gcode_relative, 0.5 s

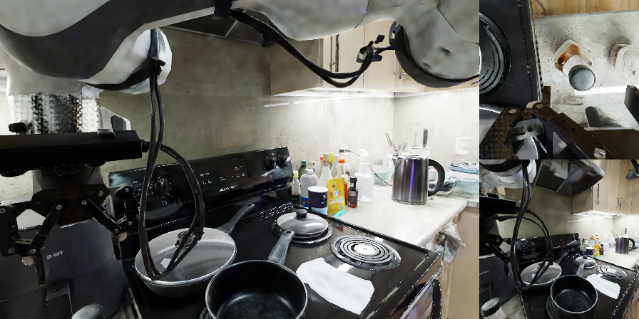R 503 463 229, -2 2 -100, 7 100 2, 75. Camera 146 448 409, 81 -56 -17, -58 -81 -6

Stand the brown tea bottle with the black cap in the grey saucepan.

G91 G1 X0.4 Y-0.2 Z-0.4 A-0.3 B-0.1 C-0.3 S74.7
